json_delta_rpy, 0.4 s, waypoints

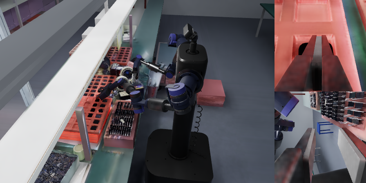R 394 -270 139, 1 96 -26, 0 -26 -96, 23. L 697 -104 31, 73 -9 -68, -6 -100 7, 0. Camera 108 1551 1277, 12 -82 -56, -99 -14 0

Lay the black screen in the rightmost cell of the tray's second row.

{"right": {"position": {"x": 0.1, "y": 0.0, "z": 0.0}, "rotation": {"roll": 0.0, "pitch": 0.1, "yaw": 0.0}, "grip": 0.25}, "left": {"position": {"x": -8.5, "y": 1.6, "z": 16.5}, "rotation": {"roll": 0.2, "pitch": 0.1, "yaw": 0.0}, "grip": 0.46}}
